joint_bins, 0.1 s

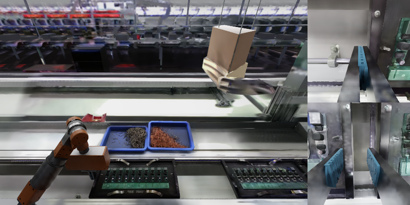R joints 121 -54 -53 -90 21 124 -35, 394 -676 14, 26 0 -97, 0 -100 0, 33. L joints -121 -87 129 -116 -29 136 -55, 421 259 11, 0 1 -100, -1 -100 -1, 0. Torso joints 65. Base. Camera 53 2 607, 85 -1 -53, -1 -100 0

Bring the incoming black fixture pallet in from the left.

129 129 128 129 128 128 128 97 126 127 127 127 127 131 127 41 128 128 128 128
